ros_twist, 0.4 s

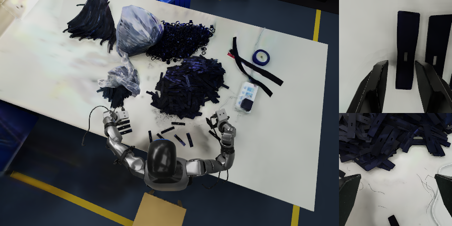R 290 -281 156, 71 30 -64, 35 -93 -5, 82. L 309 307 17, 3 -15 -99, -96 -28 1, 30. Camera -14 -26 1133, 32 0 -95, -2 -100 -1

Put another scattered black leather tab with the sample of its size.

right_twist: {linear: {x: 0.000, y: 0.000, z: 0.000}, angular: {x: 0.00, y: 0.00, z: 0.00}}
right_gripper: {position: 0.082}
left_twist: {linear: {x: -0.012, y: -0.056, z: 0.051}, angular: {x: 0.02, y: -0.01, z: -0.27}}
left_gripper: {position: 0.031}
